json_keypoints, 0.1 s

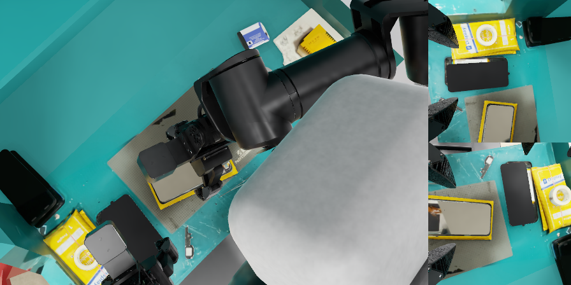R 267 64 87, 2 33 -94, 100 -8 -1, 85. L 179 219 121, 35 0 -94, 0 -100 0, 77. Camera 136 86 1154, 13 -9 -99, -56 -83 0
{"right": {"points": [264.6, 24.4, 200.0, 214.4, 68.7, 87.6, 318.6, 60.1, 86.3]}, "left": {"points": [137.7, 219.1, 233.6, 179.3, 171.0, 120.9, 179.2, 267.8, 121.2]}}

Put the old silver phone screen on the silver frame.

{"right": {"points": [263.2, 2.8, 230.0, 214.0, 47.8, 117.2, 319.0, 39.1, 117.1]}, "left": {"points": [137.7, 218.9, 233.7, 179.3, 170.9, 121.0, 179.3, 267.5, 121.3]}}
